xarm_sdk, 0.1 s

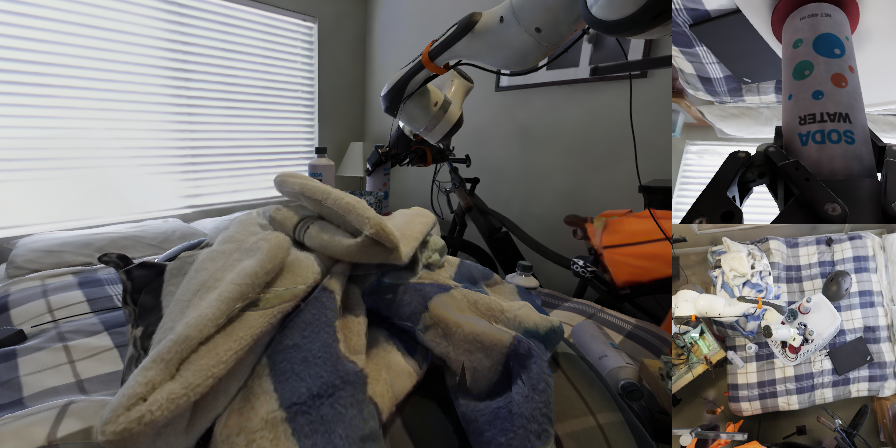R 652 -589 376, 62 -40 -67, 52 85 -3, 66. Camera 439 432 479, 30 -92 -24, -95 -31 1
arm.set_servo_cartesian([652.1, -589.4, 376.3, -177.7, 47.6, 150.5])
arm.set_gripper_position(630)

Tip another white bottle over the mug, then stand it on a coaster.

arm.set_servo_cartesian([653.8, -590.9, 374.4, -177.6, 47.7, 150.6])
arm.set_gripper_position(847)
